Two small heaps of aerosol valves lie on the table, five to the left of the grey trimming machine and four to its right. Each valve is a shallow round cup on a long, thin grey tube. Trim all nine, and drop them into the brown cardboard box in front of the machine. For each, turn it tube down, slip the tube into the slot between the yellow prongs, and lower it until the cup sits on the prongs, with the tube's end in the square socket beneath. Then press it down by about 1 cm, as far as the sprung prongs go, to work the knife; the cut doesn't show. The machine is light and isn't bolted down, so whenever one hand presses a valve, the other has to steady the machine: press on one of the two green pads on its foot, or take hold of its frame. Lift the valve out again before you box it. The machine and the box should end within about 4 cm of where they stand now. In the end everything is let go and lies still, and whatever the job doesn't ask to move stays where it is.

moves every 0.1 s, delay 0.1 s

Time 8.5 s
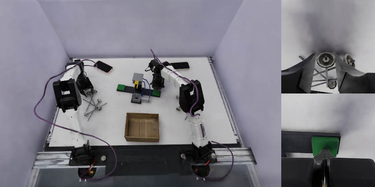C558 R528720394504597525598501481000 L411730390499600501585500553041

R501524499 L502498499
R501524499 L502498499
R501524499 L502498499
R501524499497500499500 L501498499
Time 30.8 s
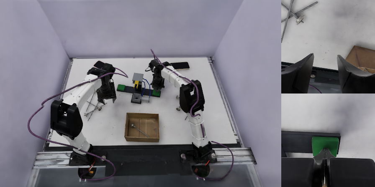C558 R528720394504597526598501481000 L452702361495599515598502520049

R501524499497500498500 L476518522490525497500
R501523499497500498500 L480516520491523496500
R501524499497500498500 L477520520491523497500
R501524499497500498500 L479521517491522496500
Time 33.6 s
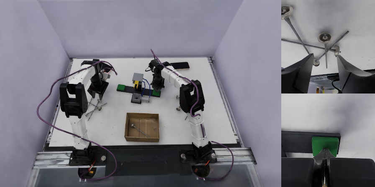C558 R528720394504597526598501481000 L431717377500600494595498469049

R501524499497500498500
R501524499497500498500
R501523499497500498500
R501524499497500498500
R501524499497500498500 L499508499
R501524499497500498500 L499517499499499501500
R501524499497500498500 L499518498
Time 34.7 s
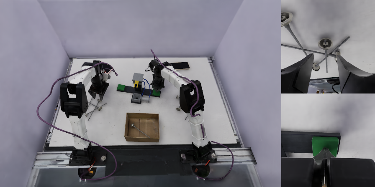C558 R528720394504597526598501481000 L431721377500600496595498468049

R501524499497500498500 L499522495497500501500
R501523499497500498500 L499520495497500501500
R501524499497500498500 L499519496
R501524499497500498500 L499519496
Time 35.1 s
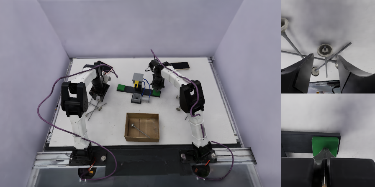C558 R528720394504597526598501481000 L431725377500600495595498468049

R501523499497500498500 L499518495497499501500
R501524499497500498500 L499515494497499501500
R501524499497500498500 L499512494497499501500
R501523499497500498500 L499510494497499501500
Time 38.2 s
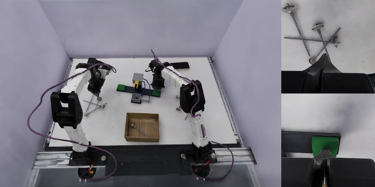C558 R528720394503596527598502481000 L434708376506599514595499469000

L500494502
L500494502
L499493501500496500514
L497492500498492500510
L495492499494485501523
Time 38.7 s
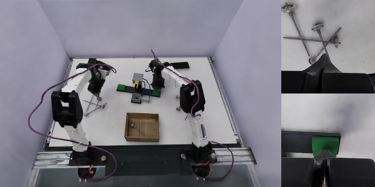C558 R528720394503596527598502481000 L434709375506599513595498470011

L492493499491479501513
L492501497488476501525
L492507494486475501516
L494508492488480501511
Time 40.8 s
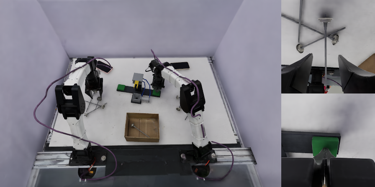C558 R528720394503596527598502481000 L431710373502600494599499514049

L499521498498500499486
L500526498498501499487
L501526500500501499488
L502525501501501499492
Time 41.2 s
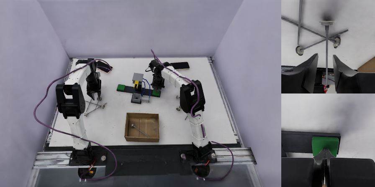C558 R528720394503596527598502481000 L431714372502600492599499514028

L502523502
L502520503
L502518502
L502517501
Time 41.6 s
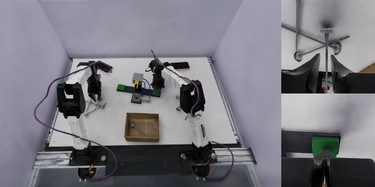C558 R528720394503596527598502481000 L431719372502600492599499514024

L502517500
L502517500
L502514500
L502511500
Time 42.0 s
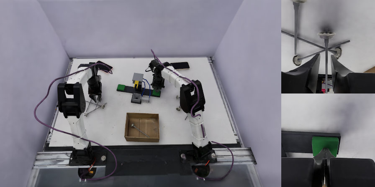C558 R528720394503596527598502481000 L431722373502600492599499514024

L502509500
L502507499
L502507499
L502506498
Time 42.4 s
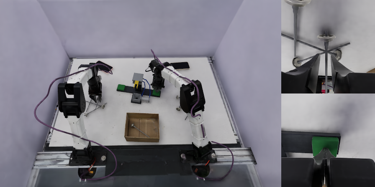C558 R528720394503596527598502481000 L431723373502600492599499514024

L501504499
L501502500
hold
hold
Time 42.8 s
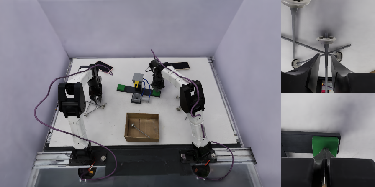C558 R528720394503596527598502481000 L431724372502600492599499514024

hold
hold
L501499500499500499476
L501499500499500499476
L501499500499500499485
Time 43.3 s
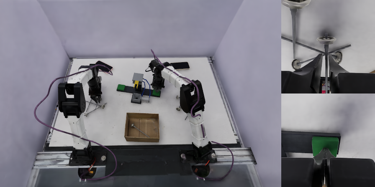C558 R528720394503596527598502481000 L431724372502600493599499514010

hold
hold
hold
L501500501508500500497
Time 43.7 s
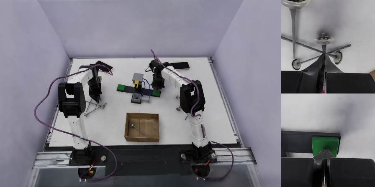C558 R528720394503596527598502481000 L431724372502600492599499514004

L500500502516500502497
L500501503523500503497
L499501507528500504497
L498502514531499504497
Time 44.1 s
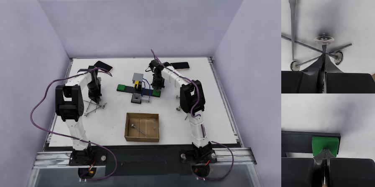C558 R528720394503596527598502481000 L431725371502600502599497513004

L498503518533499505497
L498503519533499506497
L498504522534498506497
L498502523527498505497
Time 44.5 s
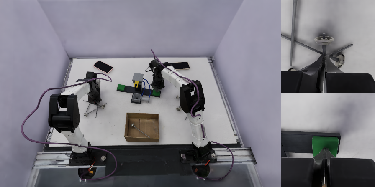C558 R528720394503596527598502481000 L431727370500597526599496511004

L498503523520497504497
L498503520512497503522
L497504512508497503522
L498501508506497503519
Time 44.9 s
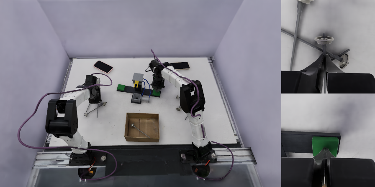C558 R528720394503596527598502481000 L431727374499592540599497511014

L498498508506497503500
L499497508505497502500
L499496507504498501500
L499496504503499500500
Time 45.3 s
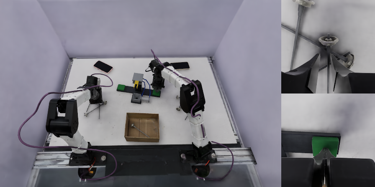C558 R528720394503596527598502481000 L430728375496590543599499512025

L499497501
L500498499
L500497499
L500497500
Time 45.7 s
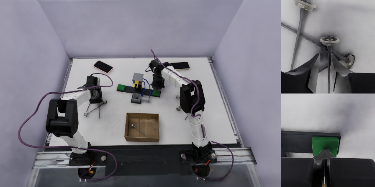C558 R528720394503596527598502481000 L430728376495590544599499513025

L500497500
L500497500
L500498500
hold
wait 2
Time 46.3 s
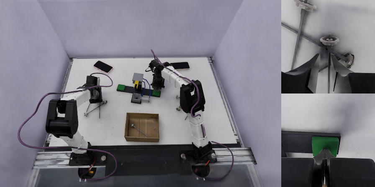C558 R528720394503596527598502481000 L430728376495589545599499513025

hold
L500494500495500499505
L500489501490500499505
L500479506483500498512
L500475510477500497509
L498481506470500497514
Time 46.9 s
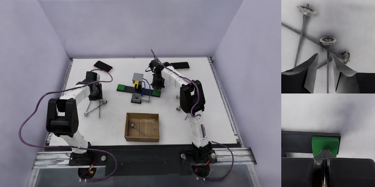C558 R528720394503596527598502481000 L431721380496591541599498513034

L496487497465500497509
L496499488466501497514
L497506482470501497509
L497511479473501497506
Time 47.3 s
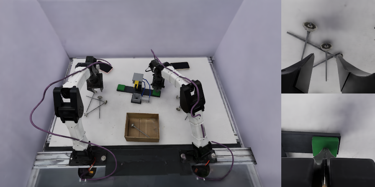C558 R528720394503596527598502481000 L430714388499597523599498514050

L497510482476501497500
L497508490480501498500
L498507490484501498500
L498506487488501499500
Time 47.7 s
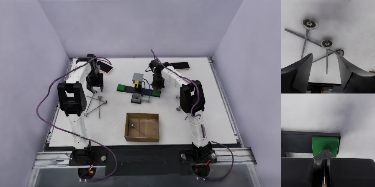C558 R528720394503596527598502481000 L430715388500600508599498515053

L498505486490501499500
L498505489492501499500
L498505491494501499500
L498505493494501499500
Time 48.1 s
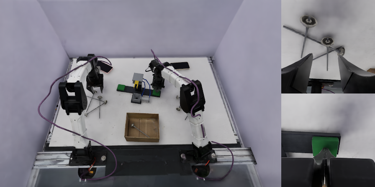C558 R528720394503596527598502481000 L430715386501600503599499514053

L498505495495501499500
L499505496496500499500
L500503497
hold
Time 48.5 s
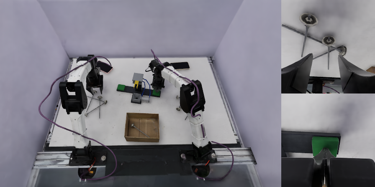C558 R528720394503596527598502481000 L429717384502600498599499514053

hold
hold
hold
L504507501500505500492
L507514500500510500492
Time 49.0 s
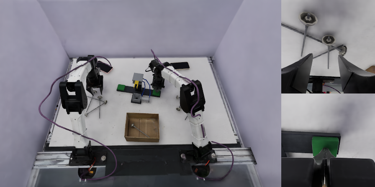C558 R528720394503596527598502481000 L429717384502600497599498514052

L507522500500511500489
L506527500499510500495
L506527501500508500500
L506524503501506500500
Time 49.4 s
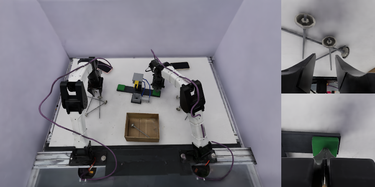C558 R528720394503596527598502481000 L429721383502600495600498506042

L506521503501505500500
L506519503501505500500
L506518503501504500500
L505519501500504500500
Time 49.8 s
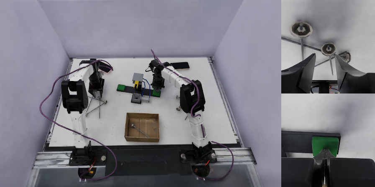C558 R528720394503596527598502481000 L429724383502600495600498503042

L505519501500504500500
L505516500500503500500
L505513500
L506510500
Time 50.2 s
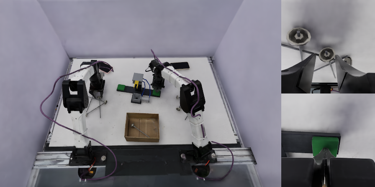C558 R528720394503596527598502481000 L429727383502600495600498501042

L506508500
L506508500
L505508499
L505507500
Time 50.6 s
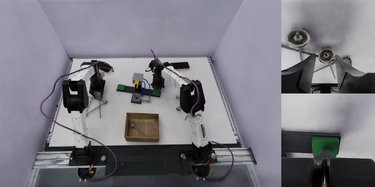C558 R528720394503596527598502481000 L430728384502600496600498501042

L503505500
L501504500
L500504500
L500504500
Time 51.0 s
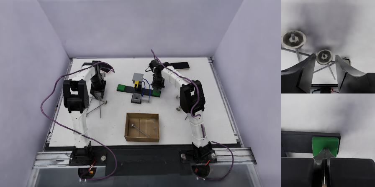C558 R528720394503596527598502481000 L431728383502600495600498500042

L500503503500498500500
L499503506500496500500
L499503506500496500460
L499503505500497500460
L500503505500497500470
L500502505500497500470
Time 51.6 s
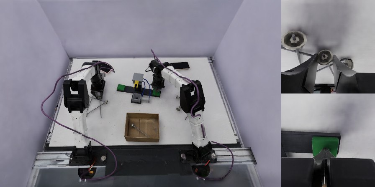C558 R528720394503596527598502481000 L430728384502600495600498500031

L499503505500497500470
L499503505501497500490
L500503505501497500490
L500502505501497500490
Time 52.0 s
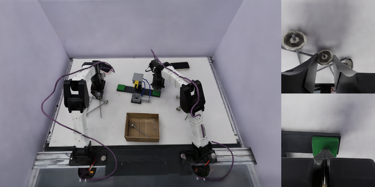C558 R528720394503596527598502481000 L430728384502600495600498500031

L500503505501497500490
L500503505501497500490
L499503505501497500490
L499503504501497500490
L500503505501497500490
R500503500 L499490506502497500490
R500505500 L498476508503498500490
R500507500 L501462509508499499490
R500509500 L503449510514500499490
R500511500 L504442505516501499490
R500511500 L509431503520502499490
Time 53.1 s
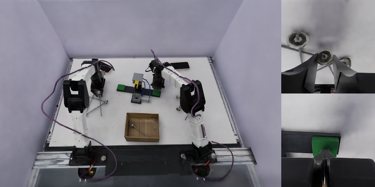C558 R528720394503596527598502481000 L431725386502600499600498500031

R500511500 L514427503524503498490
R500511500 L514436501522504498490
R500511500 L518442499522504498490
R500511500 L520446499523504498490
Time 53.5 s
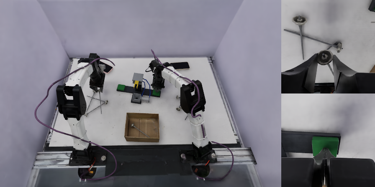C558 R528720394503596527598502481000 L435709386503599516600498495031

R500511500 L518455499521503499490
R500511500 L521452499524503499490
R500511500 L523450500527502498490
R500511500 L518456501524500498490
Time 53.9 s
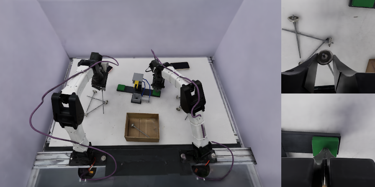C558 R528720394503596527598502481000 L443699383507594532599498487031

R500511500 L521454501526500498490
R500511500 L523453502528500498490
R500511500 L517462502524499498490
R500511500 L521459501526499497490
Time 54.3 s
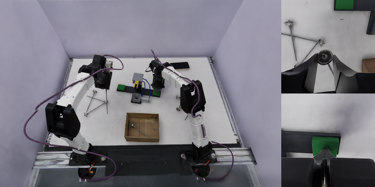C558 R528720394503596527598502481000 L450693380510588546598499481031

R500511500 L523456502529499497490
R500511500 L528457499532499497490
R500511500 L533454497534501496490
R500511500 L532452499536500494490
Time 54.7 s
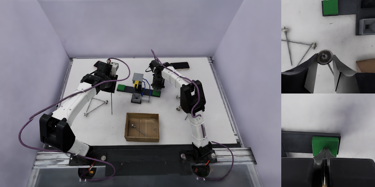C558 R528720394503596527598502481000 L462687376514577563596504473031

R500511500 L530452502537499493490
R500511500 L529454502537498492490
R500511500 L530455501537498492490
R500511500 L529455501537498491490
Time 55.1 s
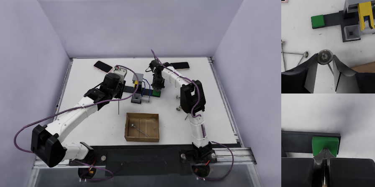C558 R528720394503596527598502481000 L473683372521558579594510467031

R500511500 L528453501537498491490
R500511500 L516455506531496491490
R500511500 L513455506529496490490
R500511500 L511455506527496490490
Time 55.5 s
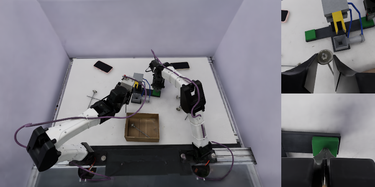C558 R528720394503596527598502481000 L482682369526541587592516465031

R500511500 L512459502526497490490
R500511500 L509460501522497491490
R500511500 L506462502520497490490
R500511500 L503465503518496490490
